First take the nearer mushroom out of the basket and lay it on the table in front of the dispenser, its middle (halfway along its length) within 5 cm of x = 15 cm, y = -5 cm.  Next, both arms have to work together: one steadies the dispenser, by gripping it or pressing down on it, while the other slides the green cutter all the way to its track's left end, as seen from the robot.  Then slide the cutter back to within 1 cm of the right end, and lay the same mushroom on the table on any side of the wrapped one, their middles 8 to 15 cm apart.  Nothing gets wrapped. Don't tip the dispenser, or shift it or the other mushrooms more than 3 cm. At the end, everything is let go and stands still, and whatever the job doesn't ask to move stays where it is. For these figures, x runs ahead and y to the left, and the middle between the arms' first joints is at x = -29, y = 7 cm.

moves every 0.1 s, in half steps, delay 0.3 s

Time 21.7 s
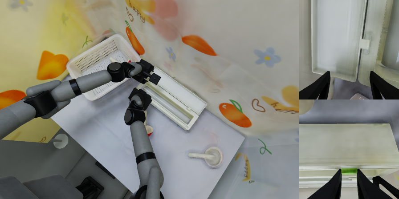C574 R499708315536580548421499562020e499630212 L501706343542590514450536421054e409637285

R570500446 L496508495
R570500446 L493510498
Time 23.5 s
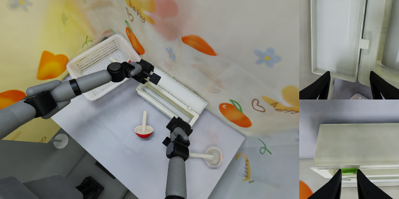C574 R543708282535580548421498561020e507618189 L501706343542590514450535421054e410637285

R526500478 L495510496
R523500477 L495510496
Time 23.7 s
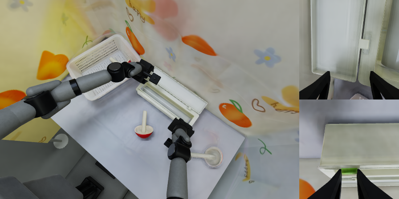C574 R544708281535580548421498561020e507618189 L501706343542590514450535421054e410637285

R523500480 L494510499
R523500480 L496508498
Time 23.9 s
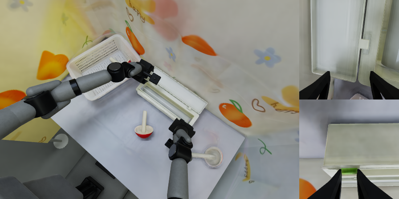C574 R545708280535580548421498561020e507618189 L501706343542590514450535421054e410637285

R521498481 L491510502
R518500484 L492510499
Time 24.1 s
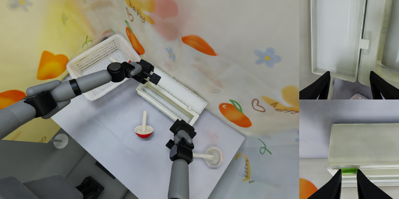C574 R546708280535580548421498561020e507618188 L501706343542590514450535421054e410637285

R515500486 L491510502
R513498487 L494510499
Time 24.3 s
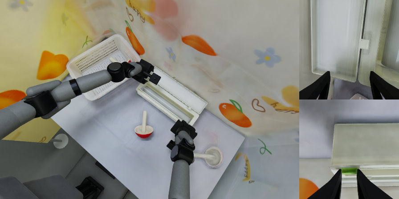C574 R547708279535580548421498561020e507618188 L501706343542590514450535421054e410637285

R511500489 L493510498
R511500489 L490510500
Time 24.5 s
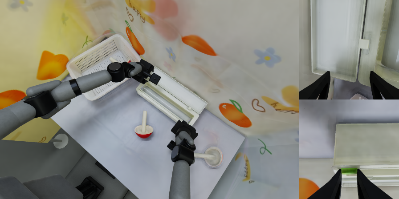C574 R547708279535580548421498561020e507618188 L501706343542590514450535421054e410637285

R510500490 L493510500
R507500492 L495508496
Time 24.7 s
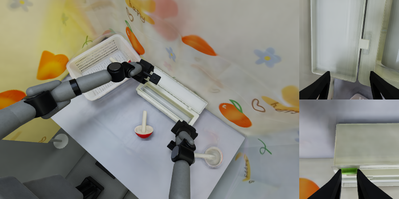C574 R547708279535580548421499561020e507618188 L501706343542590514450535421054e410637285

R504500495 L493510498
L496508498
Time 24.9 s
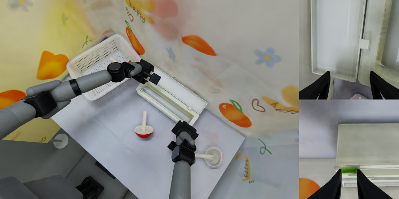C574 R548708278536581547421499561020e507618188 L501706343542590514450535421054e410637285

L496508498
L494510499
